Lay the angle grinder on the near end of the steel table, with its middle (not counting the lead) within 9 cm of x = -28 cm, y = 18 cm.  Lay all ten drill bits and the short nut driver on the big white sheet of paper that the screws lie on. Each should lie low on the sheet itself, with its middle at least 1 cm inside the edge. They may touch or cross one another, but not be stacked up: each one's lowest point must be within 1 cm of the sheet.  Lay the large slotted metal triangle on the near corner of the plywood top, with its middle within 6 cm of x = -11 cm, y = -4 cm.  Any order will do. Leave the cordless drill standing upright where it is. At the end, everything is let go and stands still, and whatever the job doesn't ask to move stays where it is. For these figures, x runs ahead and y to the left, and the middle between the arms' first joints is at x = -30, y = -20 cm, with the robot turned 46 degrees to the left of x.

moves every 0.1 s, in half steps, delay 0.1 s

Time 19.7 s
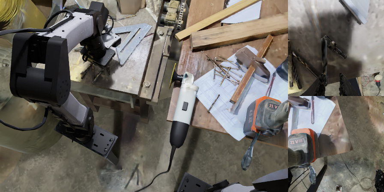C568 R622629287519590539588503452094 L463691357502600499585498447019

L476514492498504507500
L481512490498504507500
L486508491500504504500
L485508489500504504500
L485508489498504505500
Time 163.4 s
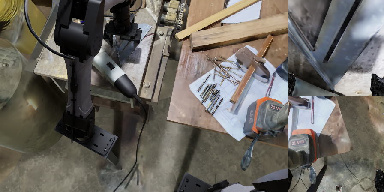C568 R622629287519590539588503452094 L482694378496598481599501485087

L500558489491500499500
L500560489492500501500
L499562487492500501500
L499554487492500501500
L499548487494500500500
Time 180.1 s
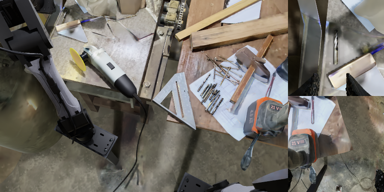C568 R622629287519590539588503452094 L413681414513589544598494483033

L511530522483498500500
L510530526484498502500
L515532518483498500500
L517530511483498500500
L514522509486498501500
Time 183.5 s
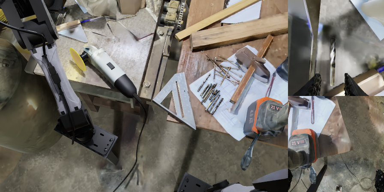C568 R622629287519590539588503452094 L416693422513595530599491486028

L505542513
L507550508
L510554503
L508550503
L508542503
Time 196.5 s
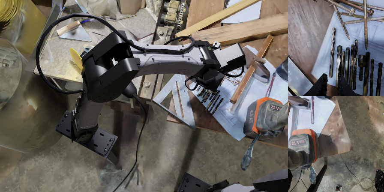C568 R622629287519590539588503452094 L552683340523593529582498443015

L377506503482480515500
L383500498481482512500
L387496497480482510500
L387494497480482510495
L384498494480482510495
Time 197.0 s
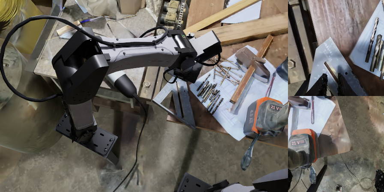C568 R622629287519590539588503452094 L533679344517595528589498454014

L385500491478484511500
L384502489478484511500
L387504490478484511500
L387506490478486511500
L389508490477488511500
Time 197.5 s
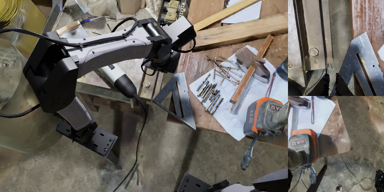C568 R622629287519590539588503452094 L516675348513596525595495468011

L391508489477490511500
L392508488477492511500
L392510486477492511500
L394512488476492509500
L396514487475492508500
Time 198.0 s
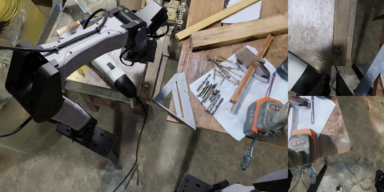C568 R622629287519590539588503452094 L498672354509597523598496481011

L399516488475494508500
L403516488474494506500
L407516487474494506500
L409514488475494503500
L415510490477494501500
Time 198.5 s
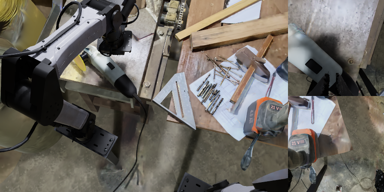C568 R622629287519590539588503452094 L478671359503598518600498494011

L419508495476494499500
L423504500478496498500
L427504505478496498500
L426508503475496497500
L425510501475494497500
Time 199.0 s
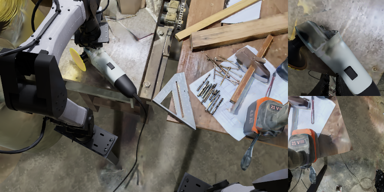C568 R622629287519590539588503452094 L460670364499599514600500506011

L427510500476494494500
L430508502476494494500
L431510505476492492500
L432512507476492492500
L435518510477494492500
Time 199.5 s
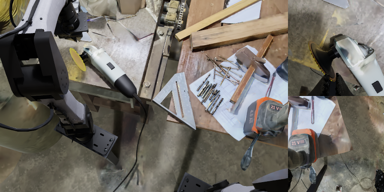C568 R622629287519590539588503452094 L443669371496600508599502517011

L440522512479496491500
L445526519481500490495
L447532525481504490495
L451536530484506491500
L455540533486506491500
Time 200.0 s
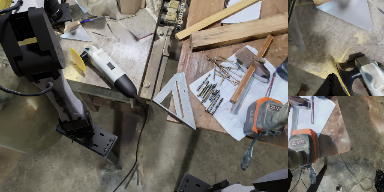C568 R622629287519590539588503452094 L429671381496600505597503522002

L459548531486506491496
L459556531486506491500
L470574522486504491500
L480588514487504490500
L490596506490504491500
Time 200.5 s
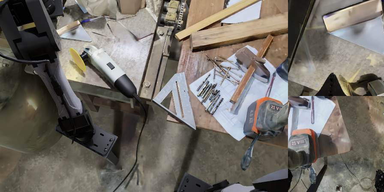C568 R622629287519590539588503452094 L420679390496600502598503521000

L494594502493504492500
L498588494492502490500
L499584487490502491500
L501576485490502491500
L501572480490502491500
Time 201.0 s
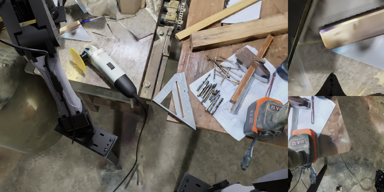C568 R622629287519590539588503452094 L419690394496600502598503520000

L502566478490502491500
L503562475489502489500
L503558475487502490500
L502558473487502490500
L506560472487502490500
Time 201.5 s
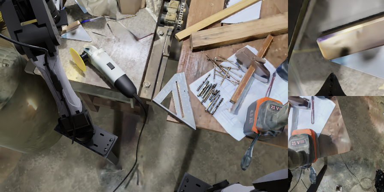C568 R622629287519590539588503452094 L419695395496600504598503520000

L505560470487502490500
L505552470487502490500
L505546470487502490500
L505542470486500491500
L507542467485500489500
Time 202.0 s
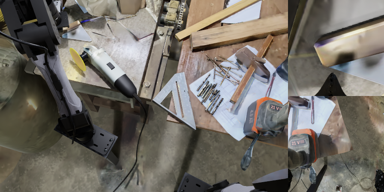C568 R622629287519590539588503452094 L419697395496600504598504520000

L507542467485500489500
L507540467485500489500
L507534469487502490500
L509520479493502492500
L509506490496502495500
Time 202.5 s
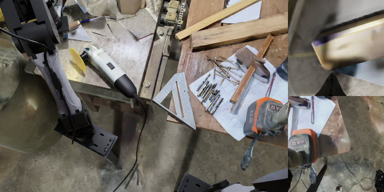C568 R622629287519590539588503452094 L418702392498600499598502520000

L506500498
L504498499
hold
hold
hold
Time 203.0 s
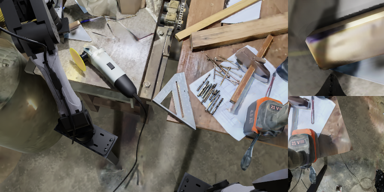C568 R622629287519590539588503452094 L419703392500600499598501520000

L498498505
L496498512
L493496520
L490496525
L490496523
L490496525
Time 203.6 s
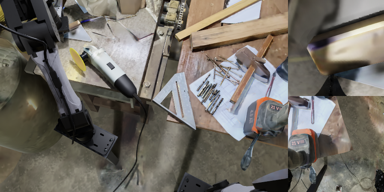C568 R622629287519590539588503452094 L418703393500600497598500520000

L492496523
L492496523
L490496523
L490496523
L493496520
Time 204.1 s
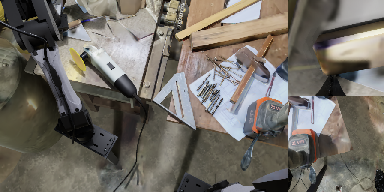C568 R622629287519590539588503452094 L417703396500600496598500519000

L494496513
L495496510
L495496510
L495496510
L495496508
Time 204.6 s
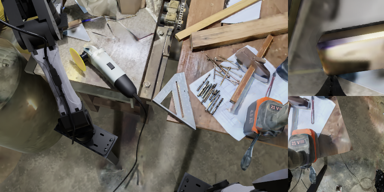C568 R622629287519590539588503452094 L417703397500600497598500519000

L496496506
L498498505
L498498505
L497498503
hold
hold
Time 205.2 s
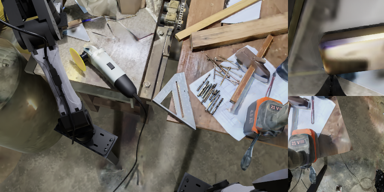C568 R622629287519590539588503452094 L417703398500600497598500519000

hold
L503480490
L507462478
L506418476
L506374476
L516350464503500501514
L525344454504500500505
L542378426
L553414415
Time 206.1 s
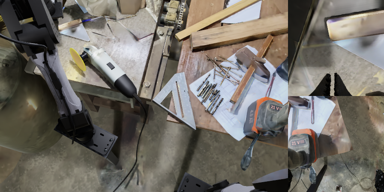C568 R622629287519590539588503452094 L418685395499600500598501519004

L562446407494500496506
L569462407492500497506
L572462414495498498506
L569458419497496499505
L573460424499496498505
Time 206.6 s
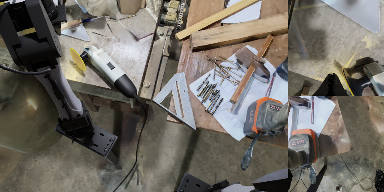C568 R622629287519590539588503452094 L427676381499600499598501518004

L577464429
L586472439506488504500
L591478447512478508500
L590484461518470514505
L581486483526464518505
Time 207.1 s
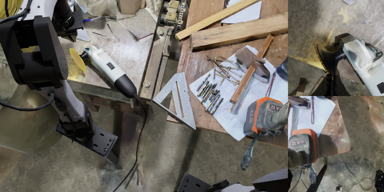C568 R622629287519590539588503452094 L443671370499600500598501519007

L575490499530460521500
L571494505532458522500
L568494508532456522500
L564492509535456523500
L563490514537456522505
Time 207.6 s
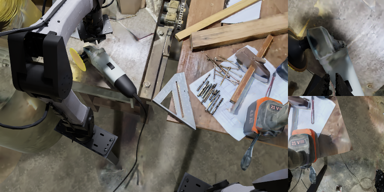C568 R622629287519590539588503452094 L463671369487599511594508533010

L562494515537456522505
L558500527537454522505
L556500540537454522500
L551496559540456521500
L544494569540458521500
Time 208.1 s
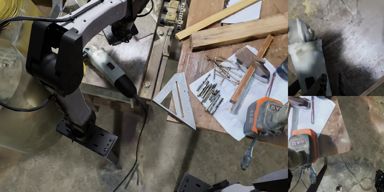C568 R622629287519590539588503452094 L479673372472594522585513551016

L531496578540460521500
L520500580539462523500
L512500579537464524505
L506500577536466527505
L503498574534466527505
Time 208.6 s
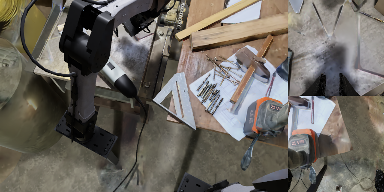C568 R622629287519590539588503452094 L488677389459586531571509570020

L500498566531470529500
L494492541523478525500
L490488530520480524500
L490486523518482523500
L494486528518484523500
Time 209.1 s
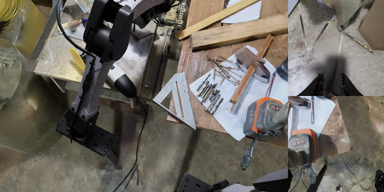C568 R622629287519590539588503452094 L492680402447577535558503581023

L493492520513486523500
L487490505509490522500
L487488501506492521500
L487484501506494521500
L489486504507494519500
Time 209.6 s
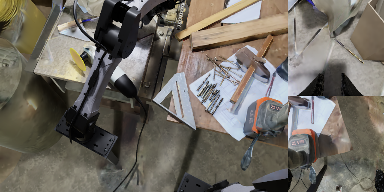C568 R622629287519590539588503452094 L493682408441573536552500586023

L488490502505494519500
L488492502505494519500
L491490505506494521500
L487490499504496520500
L486488492503498518500
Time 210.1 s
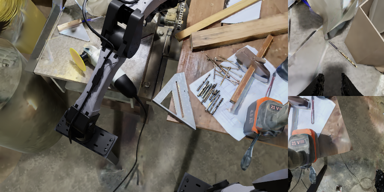C568 R622629287519590539588503452094 L494682412439570536549498587023

L483486485500498517500
L484484487502500516500
L485484489502500516500
L487484490502500516500
L489488489501500514500
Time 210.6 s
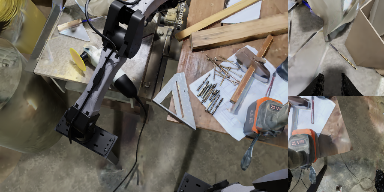C568 R622629287519590539588503452094 L493682412436568536548498588023

L494492490500500511500
L498496494500502506500
hold
hold
hold
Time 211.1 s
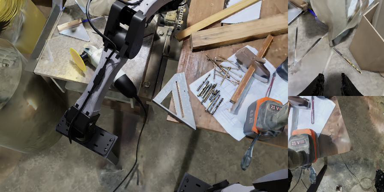C568 R622629287519590539588503452094 L492681410432564536548501588023

hold
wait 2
L503496501
L501496504
L501496504
L503494503
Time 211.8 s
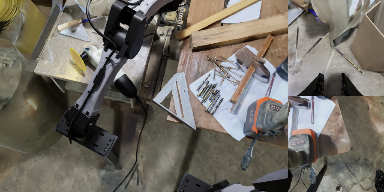C568 R622629287519590539588503452094 L492681410432564536548502588023

L503494503
L501494504
L501494504
L501494502
L500494500
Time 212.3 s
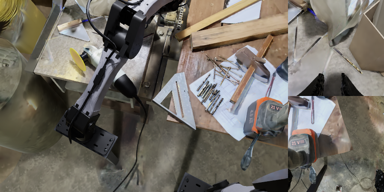C568 R622629287519590539588503452094 L492682410432564536548501588023

L500494500
L500494500
L500494500
L500496500
hold
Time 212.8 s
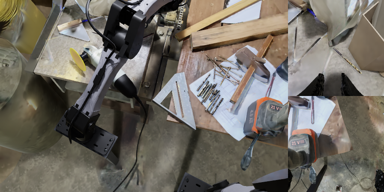C568 R622629287519590539588503452094 L492681410433564537548501588023

hold
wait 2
L490520506502500506500
L480542514504502511500
L470562522509502518500
L467568532515504522500
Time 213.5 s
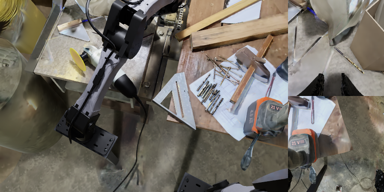C568 R622629287519590539588503452094 L491685410432563537549503587023

L463560542519504521500
L462554545518504519500
L465548542515502516500
L468540538511502513500
L472538532506502510500
